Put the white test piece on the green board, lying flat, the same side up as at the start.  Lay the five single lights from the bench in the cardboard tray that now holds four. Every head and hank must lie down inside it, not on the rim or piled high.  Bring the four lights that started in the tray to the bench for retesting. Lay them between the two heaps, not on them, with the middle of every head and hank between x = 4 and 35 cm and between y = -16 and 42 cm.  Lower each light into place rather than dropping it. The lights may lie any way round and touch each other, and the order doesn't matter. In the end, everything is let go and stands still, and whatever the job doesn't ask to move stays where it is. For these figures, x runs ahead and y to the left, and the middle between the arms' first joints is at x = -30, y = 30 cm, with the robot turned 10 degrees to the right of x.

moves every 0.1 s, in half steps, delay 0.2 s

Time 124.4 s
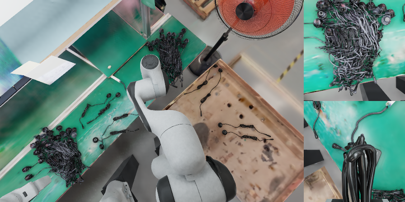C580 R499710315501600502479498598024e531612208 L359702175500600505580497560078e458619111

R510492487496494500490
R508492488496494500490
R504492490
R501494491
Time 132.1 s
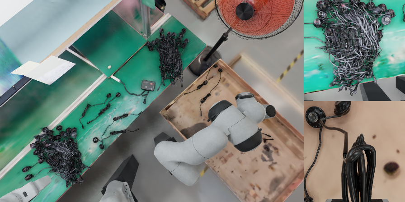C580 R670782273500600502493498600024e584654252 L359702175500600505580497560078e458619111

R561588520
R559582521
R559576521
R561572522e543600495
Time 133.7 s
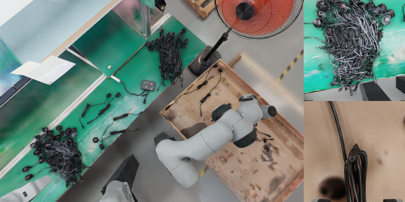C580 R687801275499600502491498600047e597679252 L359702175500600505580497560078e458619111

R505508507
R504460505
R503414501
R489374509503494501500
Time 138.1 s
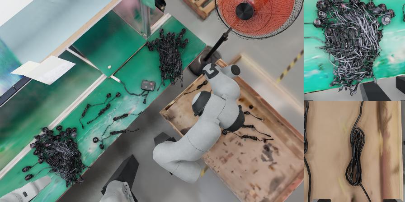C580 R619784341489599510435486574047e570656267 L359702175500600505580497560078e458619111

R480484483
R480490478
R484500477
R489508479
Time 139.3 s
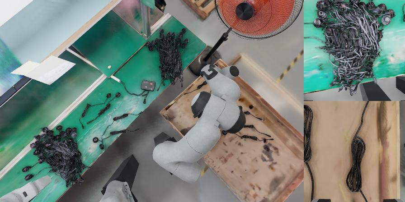C580 R616781338490599509433486573047e568652265 L359702175500600505580497560078e458619111

R503502507
R503502507
R502504506
R502504504
R501506502
R501506502
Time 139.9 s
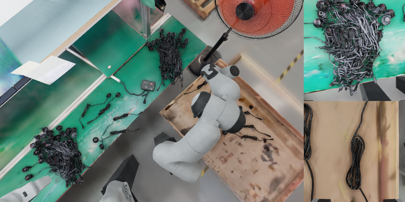C580 R616780339490599510433486573047e568652265 L359702175500600505580497560078e458619111

R501506502
R501506502
hold
hold
hold
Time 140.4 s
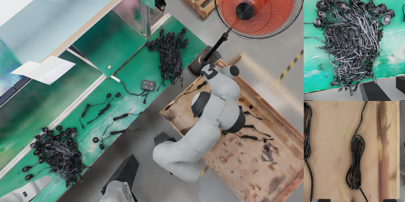C580 R616781339490599510433486573047e568653266 L359702175500600505580497560078e458619111

hold
R497496499
R482520488501506502500
R466542475503512501500
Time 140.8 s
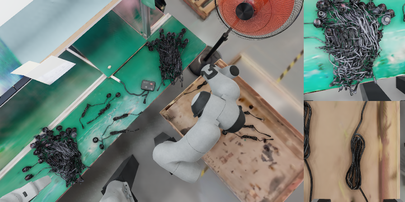C580 R616782339490599510433486573047e568654266 L359702175500600505580497560078e458619111

R463548474502512499500
R461568475501510497500
R463578479501510497500
R469570487501510497500
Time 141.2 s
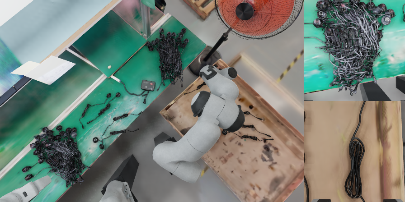C580 R613788337489599510436485576047e569656267 L359702175500600505580497560078e458619111

R475568493501508497500
R483564501503506497500
R490556508503504497500
R493550514503504497500
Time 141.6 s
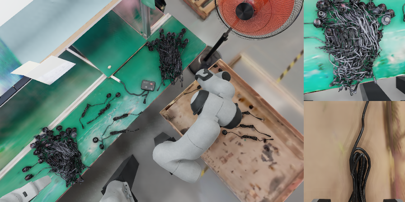C580 R609798334489599509438486577047e570661270 L359702175500600505580497560078e458619111

R496542517503504497500
R498536516505504496500
R497528514505504496500
R497522514505504496500
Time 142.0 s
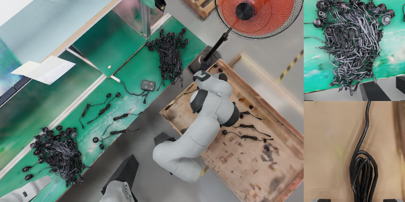C580 R609805335489599509438486577047e571666271 L359702175500600505580497560078e458619111

R497516512503504497500
R498510512503504497500
R498508510503504497500
R498508510
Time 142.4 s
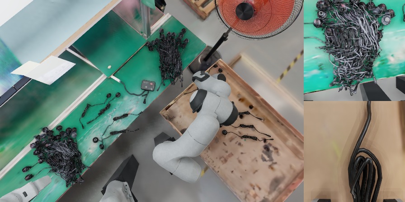C580 R609807335489599509438486577047e571669272 L359702175500600505580497560078e458619111

R498508510503504497493
R498508510503504497493
R498508510503504497486
R497506508503504497486
R500500500500500500500
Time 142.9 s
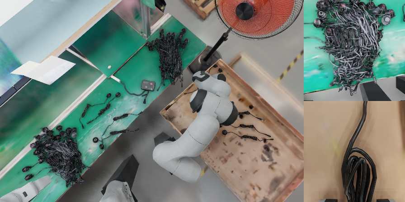C580 R609807336489599510438486577036e571669272 L359702175500600505580497560078e458619111

R500500500500500500509
R500500500500500500509
R500500500500500500508
hold
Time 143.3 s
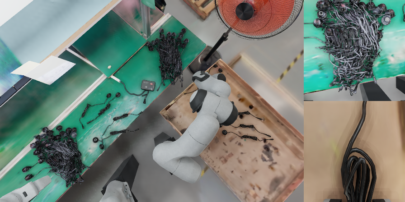C580 R609807336489599510438486577035e571669272 L359702175500600505580497560078e458619111

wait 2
R500498500
R500498500500500500493
R500498500500500500493
R500498500500500500486
R500498500500500500486
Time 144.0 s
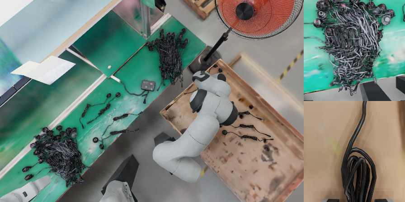C580 R609807336489599510438486577027e571669272 L359702175500600505580497560078e458619111

R500498500500500500493
R500498500500500500493
R501480502500500500493
R502462504
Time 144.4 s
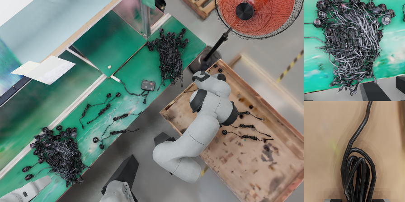C580 R609807336489599510438486577026e571669272 L359702175500600505580497560078e458619111

R506420508
R507380512
R510348513
R506330508
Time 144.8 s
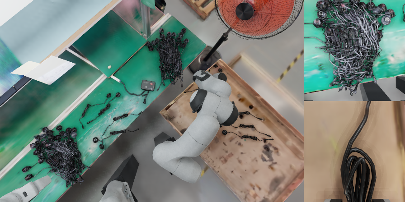C580 R610803338489599510438485577026e570665271 L359702175500600505580497560078e458619111

R498326501494502496490
R492332492491502495490
R491338489491502493490
R490342487491502493490
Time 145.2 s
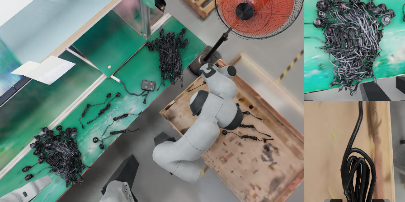C580 R614779343488599511438484576026e566653267 L359702175500600505580497560078e458619111

R483346481491502493490
R478346474491504493490
R457354460491504493490
R441360447492504492490
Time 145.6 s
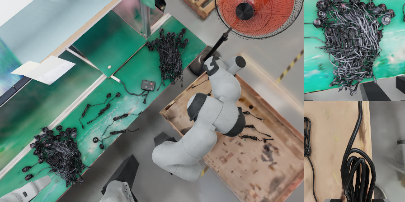C580 R614757345490599508437487577026e560641260 L359702175500600505580497560078e458619111

R414378425492504492490
R397394411492504492490
R392420402492502492490
R395440401495502493490
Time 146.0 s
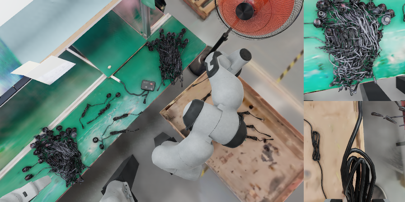C580 R607738341493600506437491577026e553630251 L359702175500600505580497560078e458619111

R403454404495502493490
R409462408495504493490
R413464413497504493490
R413466417500504494490
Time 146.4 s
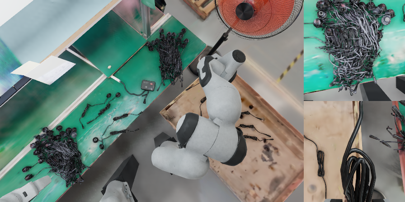C580 R593731331494600503437494577026e546621239 L359702175500600505580497560078e458619111

R411464418500502494490
R410464416500502494490
R411464418501502491490
R414464419500502494490
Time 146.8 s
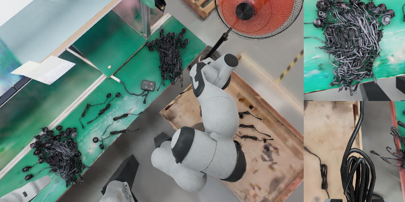C580 R582727322495600501437497578026e541616228 L359702175500600505580497560078e458619111

R421466425500502494490
R432470431500502494490
R444476439500502494490
R453482446500502494490
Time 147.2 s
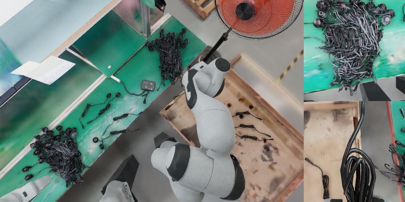C580 R572722315497600500438498578026e538614218 L359702175500600505580497560078e458619111

R464488455500502494490
R468490461500502494490
R472490464
R473490466
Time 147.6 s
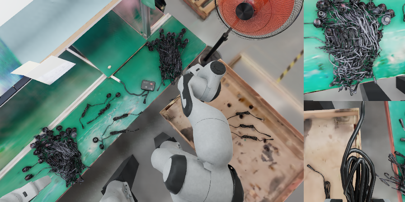C580 R567720311497600500438499578026e535613212 L359702175500600505580497560078e458619111

R474490465
R474490463
R474490465501502493490
R478492468501502493490
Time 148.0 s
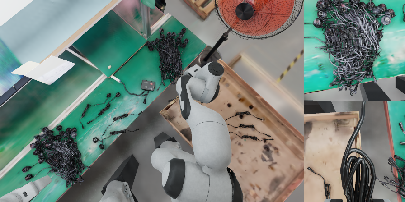C580 R565720309497600499438499578026e535612209 L359702175500600505580497560078e458619111

R481494471
R487494473
R490496476
R491496478
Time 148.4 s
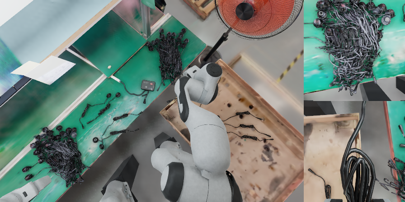C580 R563719308498600499438499578026e534612207 L359702175500600505580497560078e458619111

R491498478
R490496481
R491496484
R494496492
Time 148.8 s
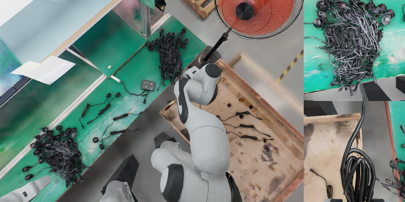C580 R563719306500600499438501579026e534612205 L359702175500600505580497560078e458619111

hold
R502502504
R503504507
R503504507
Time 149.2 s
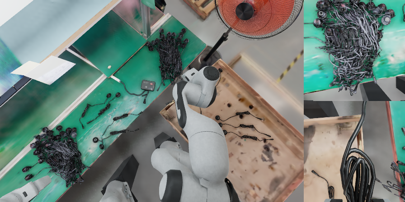C580 R562718305500600500438500579026e533612202 L359702175500600505580497560078e458619111

R503504507
R503504507
R503506507
R502506506
R502506506
R502506506
